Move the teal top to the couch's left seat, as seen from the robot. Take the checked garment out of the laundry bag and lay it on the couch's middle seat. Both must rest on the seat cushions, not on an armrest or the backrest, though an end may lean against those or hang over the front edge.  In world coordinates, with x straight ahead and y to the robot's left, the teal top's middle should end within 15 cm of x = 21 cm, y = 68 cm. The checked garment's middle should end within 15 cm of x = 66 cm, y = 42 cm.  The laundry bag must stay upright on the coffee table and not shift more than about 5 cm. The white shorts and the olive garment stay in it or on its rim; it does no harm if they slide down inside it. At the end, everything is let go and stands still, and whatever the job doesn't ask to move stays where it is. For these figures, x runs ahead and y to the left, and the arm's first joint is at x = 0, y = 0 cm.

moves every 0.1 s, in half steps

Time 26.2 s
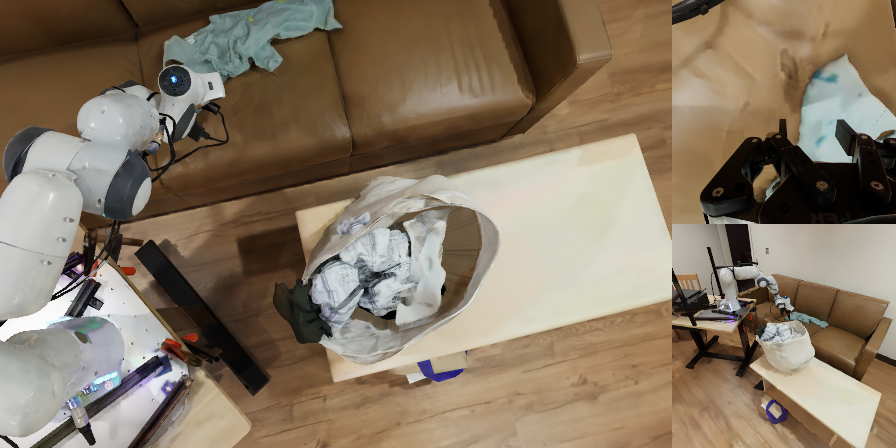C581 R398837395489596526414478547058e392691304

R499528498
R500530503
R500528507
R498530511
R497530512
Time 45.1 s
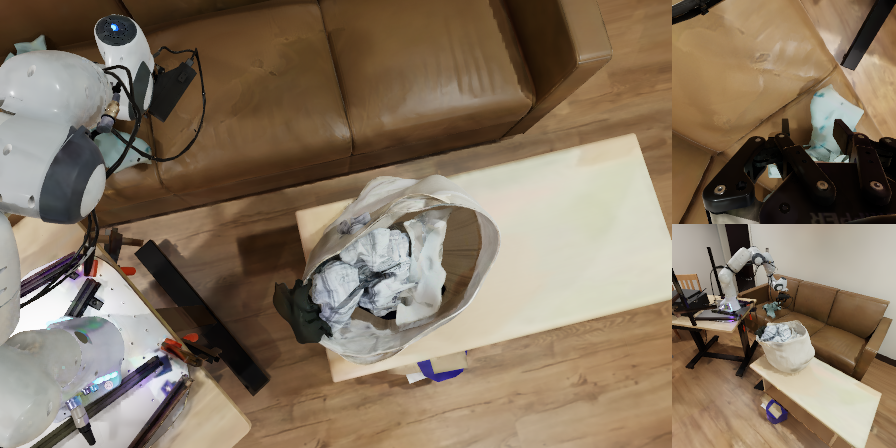C581 R382785371481598500452490413053e399636293

R571394474497556502500
R571394474495556504500
R571394472495556504500
R575396466494556505500
R578398461492556506500
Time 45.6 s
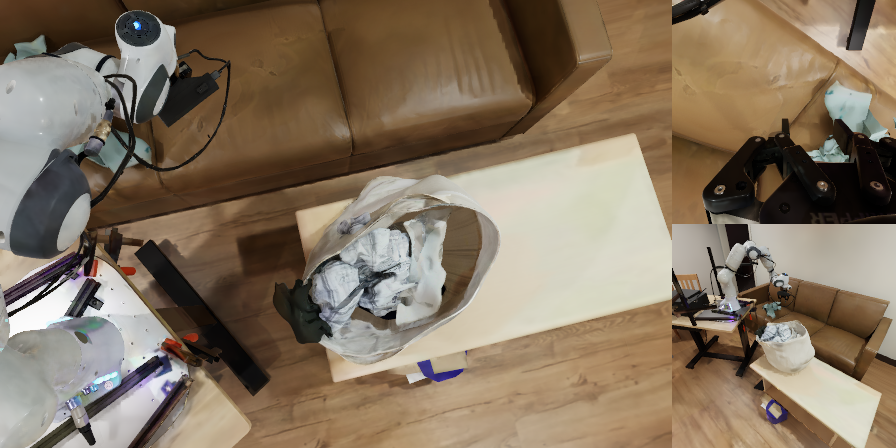C581 R399769369481598506426490434053e401624282

R584404452492554509500
R588408444490554510500
R597416432490554510500
R601422424488554511500
R608428417490554513500
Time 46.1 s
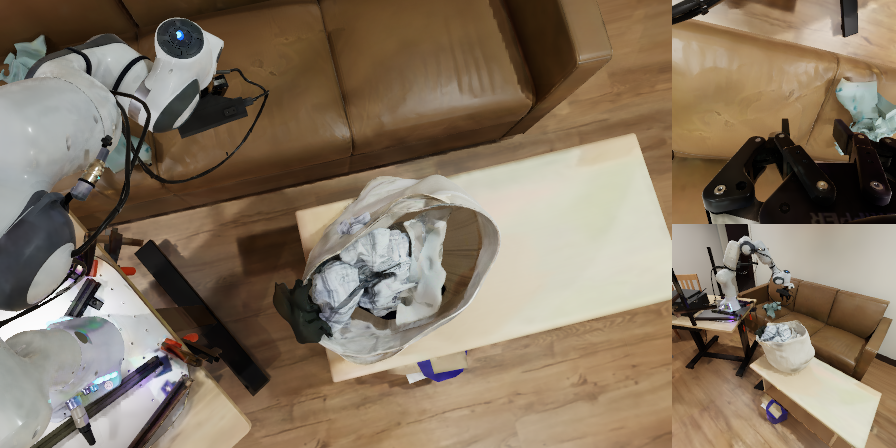C581 R421757359479597509409484462053e403615271

R612430413488554514500
R616434411488554514500
R616434411488554514500
R614434415489552516500
R614434419489552516500
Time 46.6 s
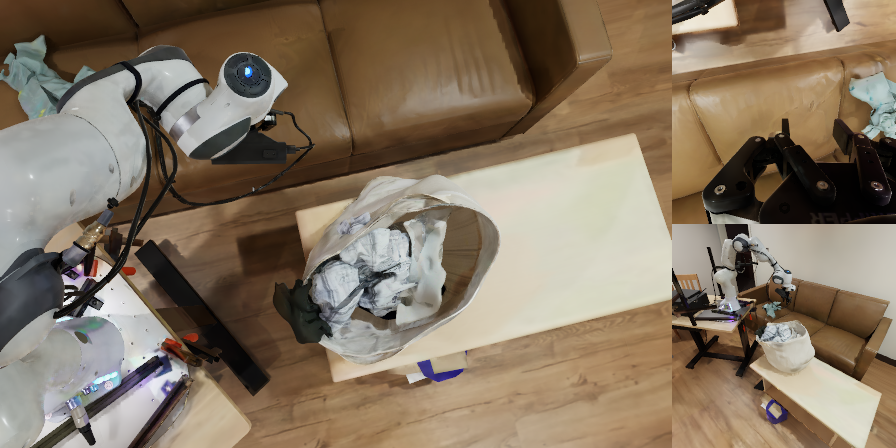C581 R446748341476597511403477494053e406610261

R616432425492552516500
R620432430492554516500
R621434432492552516500
R622436433493552518500
R622440433493550518500
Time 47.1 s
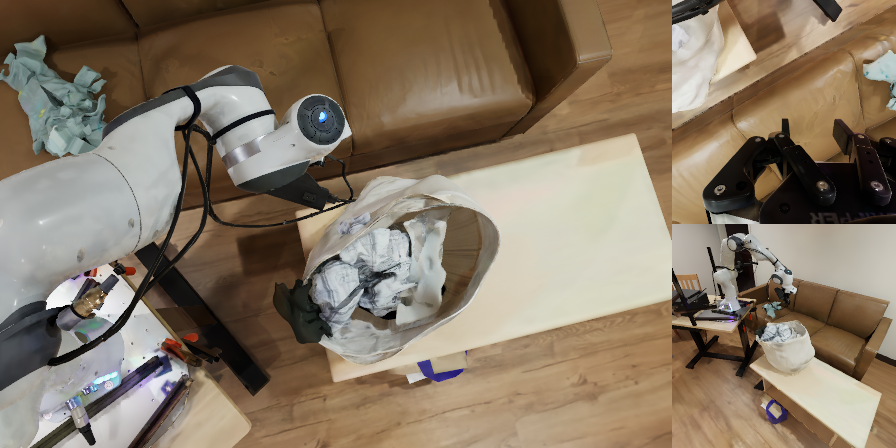C581 R470739324474596514408471526053e409609254

R624444432493546518500
R624456429494540515500
R626468428495532514500
R625484424497524512500
R627494420498518511500
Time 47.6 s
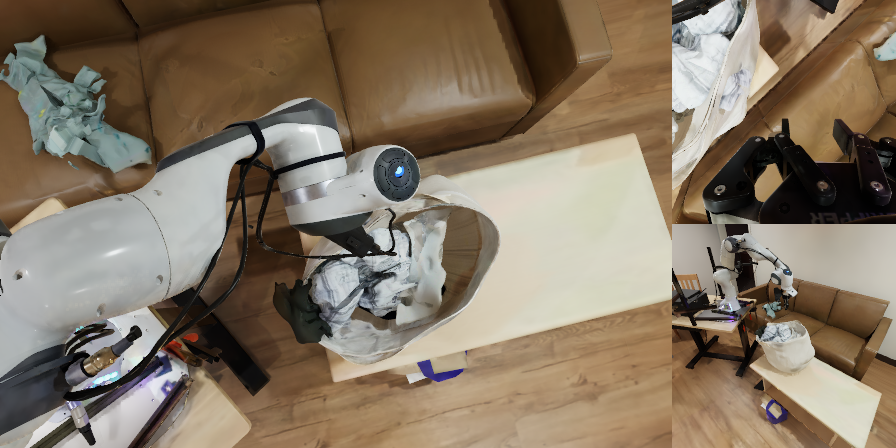C581 R494732306474595516417469546053e416611249

R625506416500510510500e582562479
R624512415502504509500e585570476
R613530420500500507500
R605544426499498506500
R585564446499496506500
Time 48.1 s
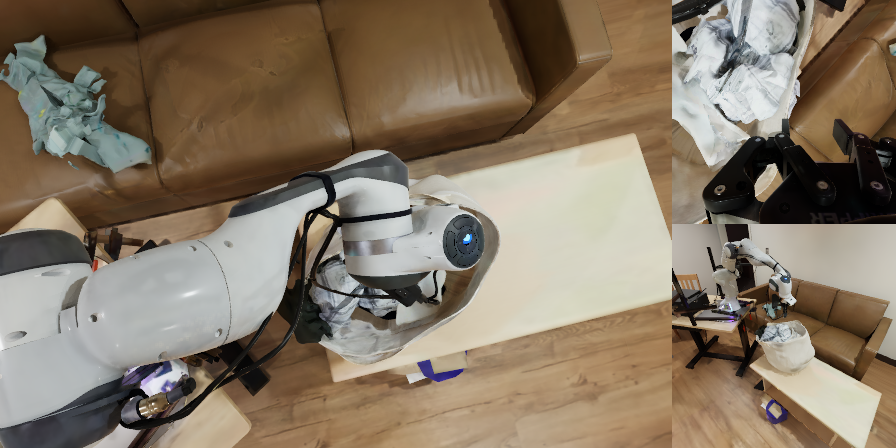C581 R514736288473594519420467551053e427620245

R567576462499496506500
R549578478499496506500
R538572487498496504500
R529552496
R527536500
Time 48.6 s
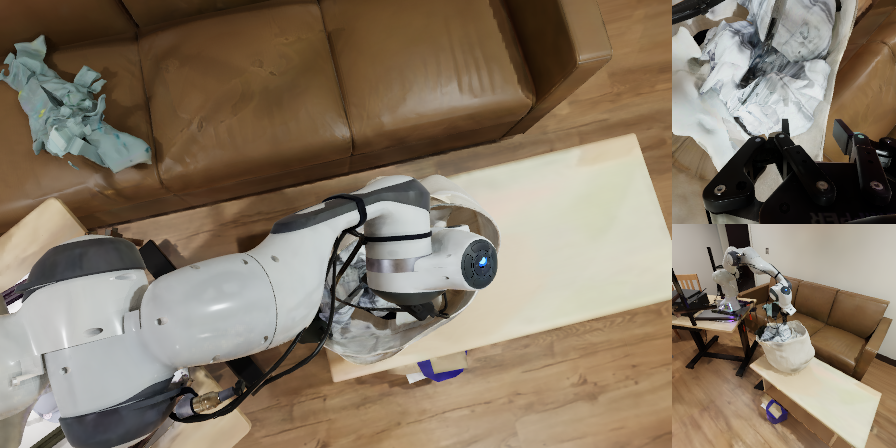C581 R519749282470594518421465550053e435630244

R524518502
R522506503
R521500502
R518500501
R516500501
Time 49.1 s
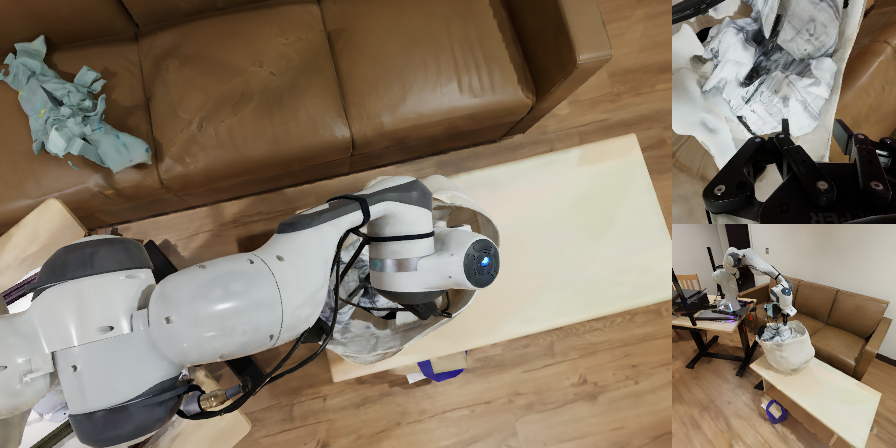C581 R521750283471594518420466550053e436631244

R513502500
R507504502
R502502503
hold
R497498502
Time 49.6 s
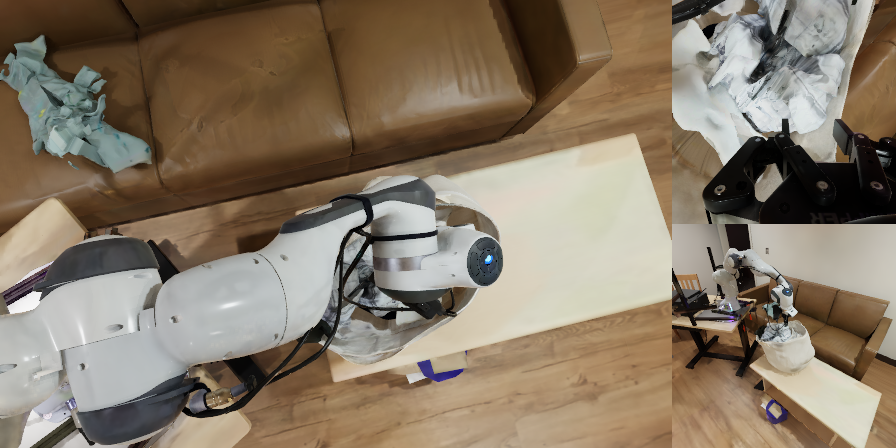C581 R523751283472594517420467549053e437633244

R494496502
R494494499
R494496499
R496496498
R497498500
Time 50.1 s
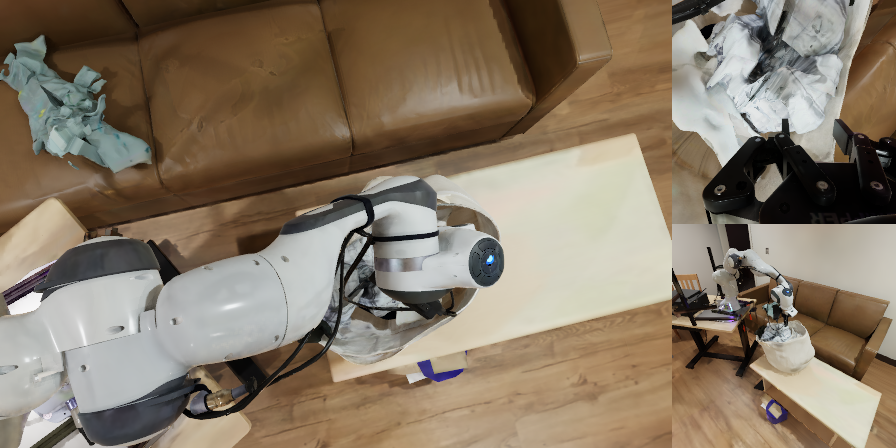C581 R522751283471594517420466549053e437633244

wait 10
R498504497500498500500
R496508495
R498514494500496500500
R497520492501494502500
R496524491501492502500
R496530491501492502500
R498532491503492500500
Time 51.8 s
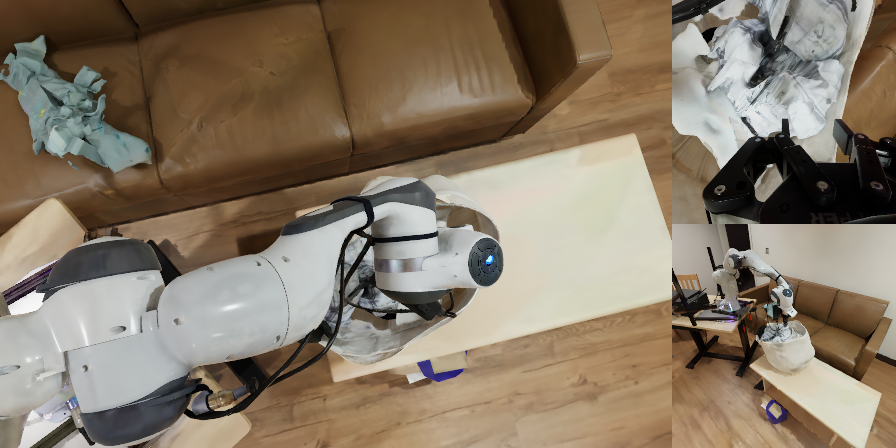C581 R521752281470594516419466548053e438634244

R500534493503490500500
R502532493504490499500
R504532495503492498500
R506532498503494498500
R507532500503494498500
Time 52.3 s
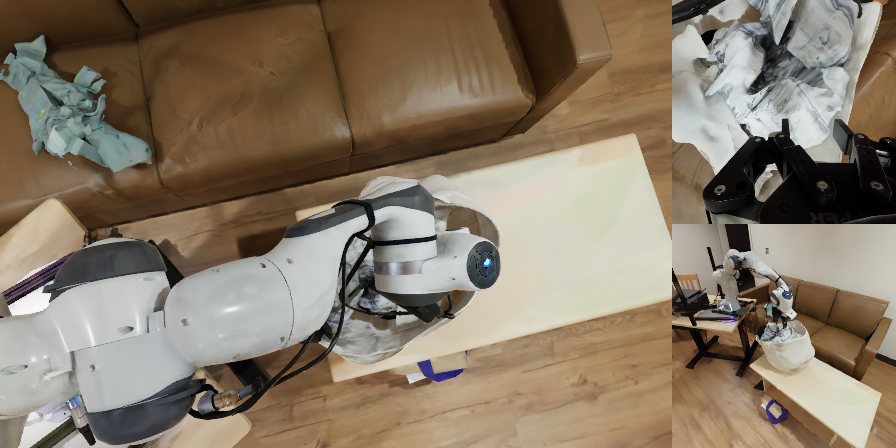C581 R520755280468593515418465546053e438635244

R508534501503494498500
R511536502502494496500
R514534502504496495500
R515536504504496495500
R518536504504496495500
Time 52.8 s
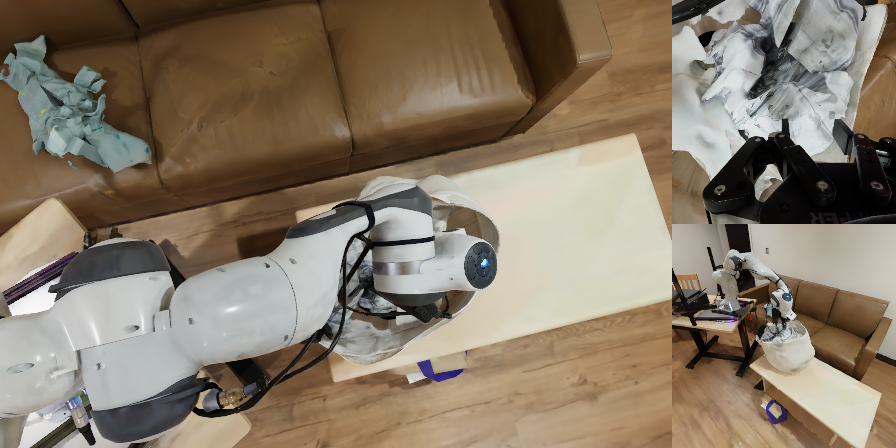C581 R519758280467593515418464545053e439637244

R518536504504498495500
R519536506504498495500
R521538504502498493500
R521536504504498492500
R521536504504496492500
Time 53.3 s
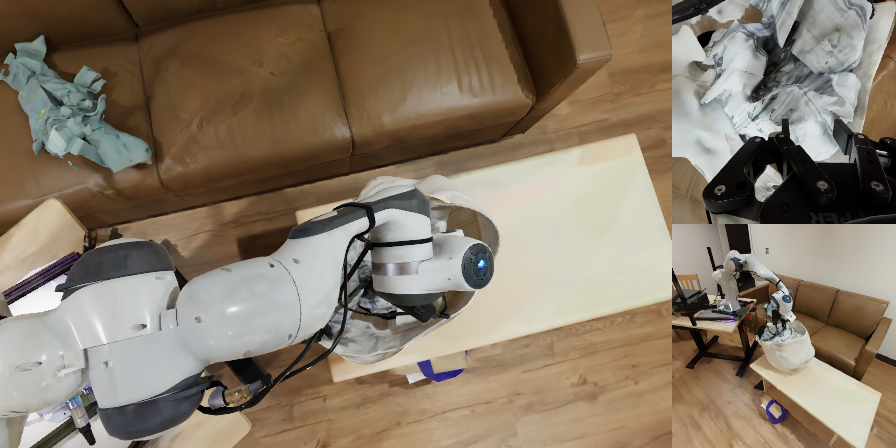C581 R519762279467593515418464545053e440638244

R519536506504496495500
R516536505504496495500
R518538507504498495500
R516538505504498495500
R516538505504498495500
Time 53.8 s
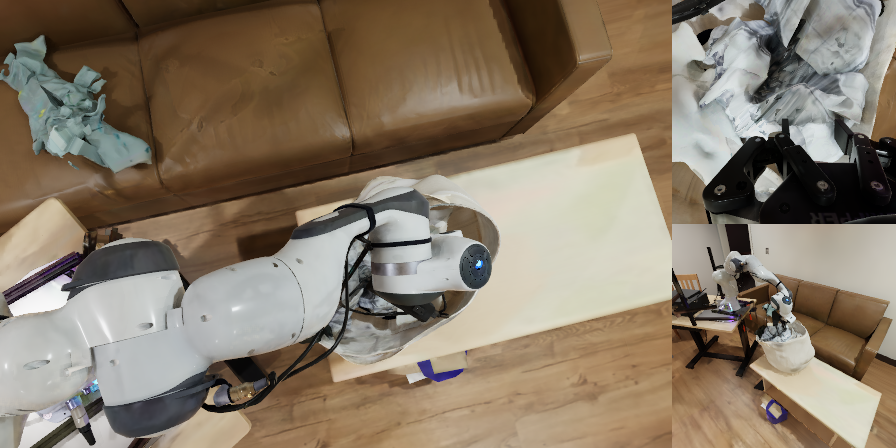C581 R519764280467593515418464545053e441640244

R516538505504496495500
R516540505504496495500
R514540505504496495500
R514542505504498495500
R514544505504498495500
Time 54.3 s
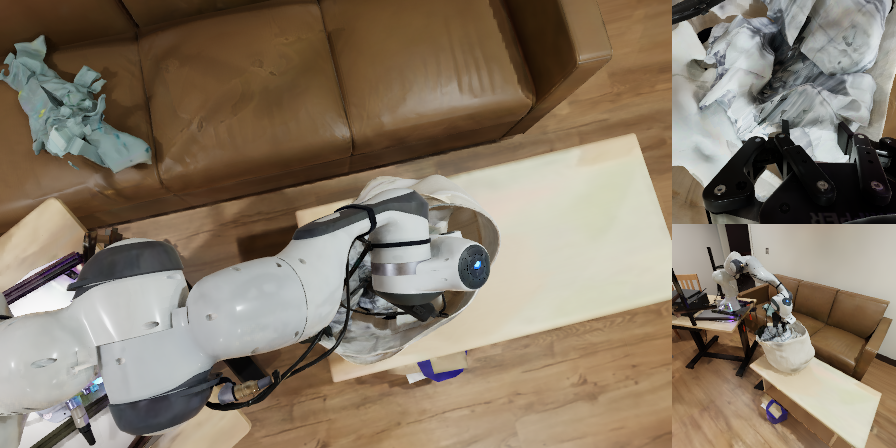C581 R520767280468593515418465545053e441641245

R514544505504498495500
R511546504505496496500
R511550504503496498500
R511550504
R512550506
